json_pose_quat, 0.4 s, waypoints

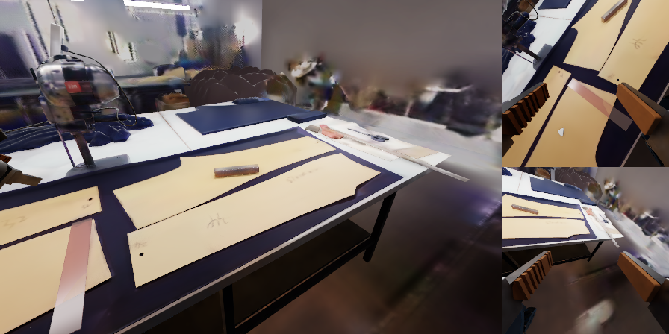R 337 -488 393, 90 0 -44, 14 -95 29, 68. L 415 403 318, 72 -1 -70, -36 -86 -36, 68. Base. Head 0 28. Camera 95 -1 497, 88 1 -48, 1 -100 0
{"right": {"position": [0.337, -0.488, 0.393], "rotation": [0.088, 0.837, 0.137, 0.522], "gripper": 0.068}, "left": {"position": [0.415, 0.403, 0.318], "rotation": [0.097, -0.888, 0.244, -0.378], "gripper": 0.068}, "base": [0.000, 0.000, 0.000], "head": [0.000, 0.495]}

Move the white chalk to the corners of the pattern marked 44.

{"left": {"rotation": [0.096, -0.888, 0.243, -0.378]}, "base": [0.019, -0.003, -0.021]}
